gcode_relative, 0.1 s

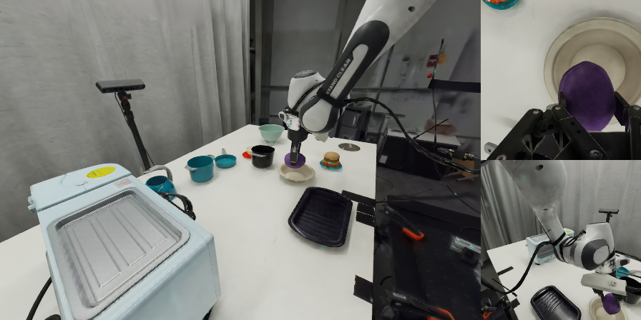R 530 -272 88, 6 -26 -96, -19 95 -26, 55. Camera 347 418 442, 49 -74 -46, -84 -54 -3

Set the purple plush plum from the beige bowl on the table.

G91 G1 X7.2 Y22.4 Z5.4 A0.0 B0.0 C0.0 S15.2
